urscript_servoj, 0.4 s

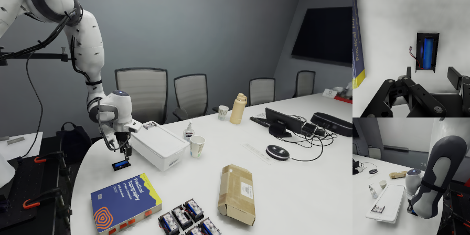R joints 21 42 -3 -134 20 176 -9, 451 118 65, -1 0 -100, -11 99 1, 66. Camera 293 -611 664, 47 76 -45, 87 -49 8
servoj([0.3704, 0.7296, -0.0610, -2.3338, 0.3570, 3.0673, -0.1548])
rq_move(63)

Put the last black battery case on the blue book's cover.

servoj([0.3915, 0.7513, -0.0731, -2.3156, 0.3675, 3.0686, -0.1296])
rq_move(64)
